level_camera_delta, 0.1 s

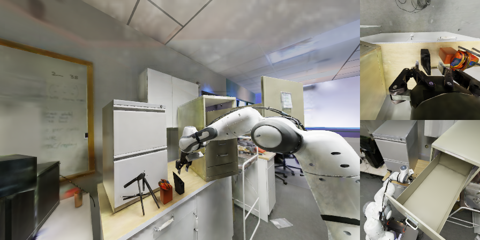R 10 380 815, -17 97 19, -79 -2 -61, 63. Camera 540, 0 -2 100, 100 3 0

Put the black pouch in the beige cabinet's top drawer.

R487501517503497498499
